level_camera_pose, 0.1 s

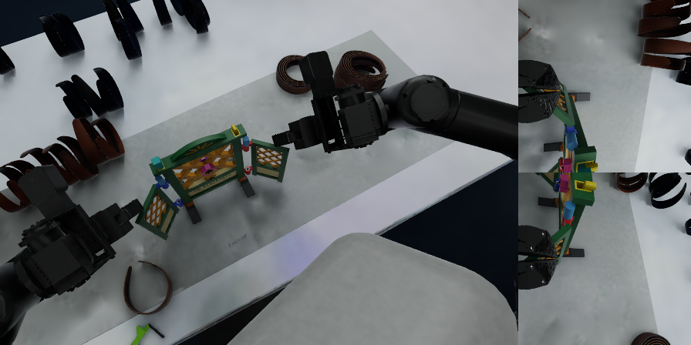R 43 643 345, -44 84 30, 85 29 45, 0. L -266 645 184, 1 84 54, 85 -29 44, 0. Camera 872, 0 93 38, 100 0 0
R511661336456584530585529545000 L433661296501584554585471544000

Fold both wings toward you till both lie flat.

R511661333456585530585528544000 L436661294501584554585471544000
